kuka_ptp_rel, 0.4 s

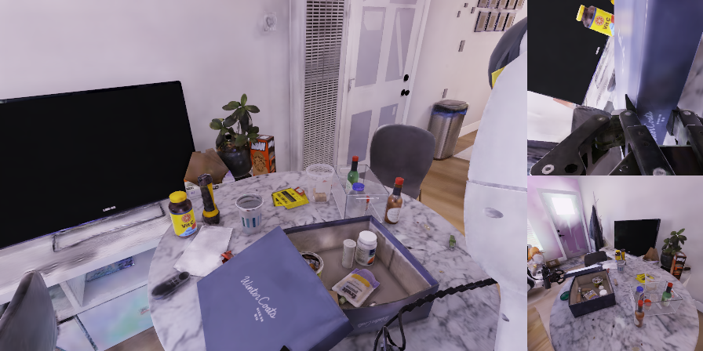R joints 41 45 25 -127 -115 90 51, 415 395 108, 97 -10 -22, -24 -34 -91, 29. Camera 249 586 600, 65 -61 -45, -70 -71 -5

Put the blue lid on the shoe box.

PTP_REL {A1 -2.13, A2 -7.03, A3 2.52, A4 1.99, A5 14.93, A6 -2.16, A7 -0.56}
GRIP(0.2)
